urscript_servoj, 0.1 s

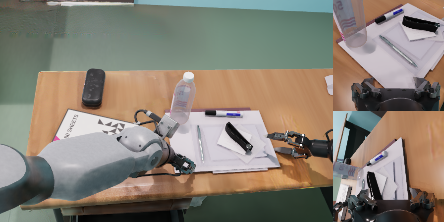R joints -153 13 85 95 126 -24 -26, 417 -439 40, 71 49 -50, -19 -56 -81, 88. L joints -32 -74 89 -90 -102 21 -3, 485 -175 10, 19 -61 -77, -91 -40 9, 88. Camera 60 206 872, 53 -37 -76, -44 -89 12
servoj([-2.6630, 0.2325, 1.4780, 1.6609, 2.1941, -0.4254, -0.4540]) # right
rq_move(0) # right
servoj([-0.5656, -1.2954, 1.5612, -1.5746, -1.7806, 0.3582, -0.0573]) # left
rq_move(0) # left

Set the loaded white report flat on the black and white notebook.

servoj([-2.6572, 0.2389, 1.4945, 1.6988, 2.2013, -0.4391, -0.4269]) # right
servoj([-0.5507, -1.3060, 1.5231, -1.5861, -1.7754, 0.3817, -0.0606]) # left
